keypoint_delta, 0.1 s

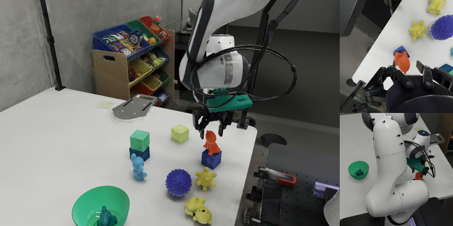R 145 517 761, 0 100 -2, -97 -1 -25, 66. Camera 644, 0 49 87, 100 0 0

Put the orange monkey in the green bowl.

R501513506494500505504501505
